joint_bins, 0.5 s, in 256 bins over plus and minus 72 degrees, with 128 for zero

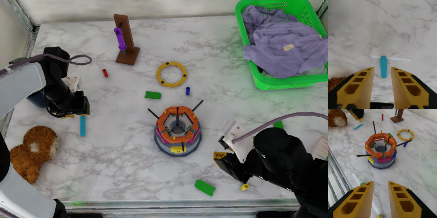R joints 51 43 28 -27 0 -1, 169 -109 123, 49 56 -67, 76 -65 1, 26. L joints 2 103 68 -53 0 -6, 322 308 33, 2 0 -100, 12 -99 1, 32. Camera -4 8 696, 45 4 -89, -1 -100 -5

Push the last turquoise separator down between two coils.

128 128 128 128 128 128 70 128 128 128 128 128 128 89
